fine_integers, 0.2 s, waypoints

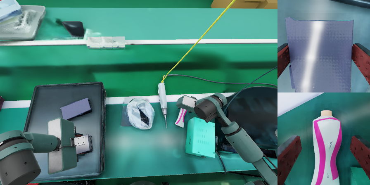R 617 -217 46, 20 5 -98, -36 -92 -12, 53. L 445 279 179, 4 -17 -99, -97 -22 0, 65. Camera 396 74 759, 42 -5 -91, -5 -100 4
61727,-21696,4615,-29835,5812,-2852,5261,44480,27869,17872,23678,-18840,2035,6472

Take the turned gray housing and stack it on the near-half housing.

61722,-21691,3871,-29848,5862,-2788,5252,44481,27868,17271,23590,-18912,2035,2442
